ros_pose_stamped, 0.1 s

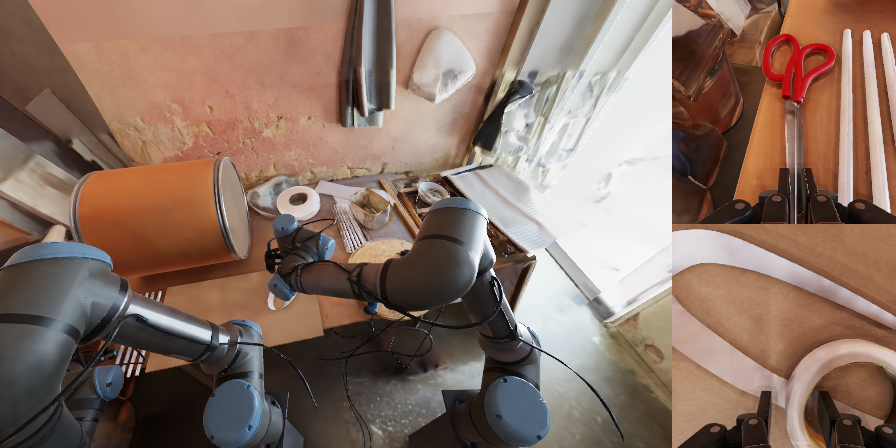R 442 223 32, 0 -1 -100, 98 19 0, 38. L 201 822 17, 62 24 -74, 36 -93 0, 11. Camera -104 74 911, 69 0 -72, -1 -100 -1
right_pose: {position: {x: 0.4418, y: 0.2235, z: 0.0318}, orientation: {x: 0.635, y: 0.772, z: -0.002, w: 0.002}}
right_gripper: {position: 0.0377}
left_pose: {position: {x: 0.2005, y: 0.8220, z: 0.0166}, orientation: {x: -0.918, y: -0.169, z: -0.352, w: 0.066}}
left_gripper: {position: 0.0114}

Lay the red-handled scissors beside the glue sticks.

right_pose: {position: {x: 0.4407, y: 0.2246, z: 0.0305}, orientation: {x: 0.635, y: 0.772, z: -0.003, w: 0.002}}
right_gripper: {position: 0.0004}
left_pose: {position: {x: 0.2006, y: 0.8212, z: 0.0167}, orientation: {x: -0.919, y: -0.170, z: -0.351, w: 0.063}}
left_gripper: {position: 0.0251}
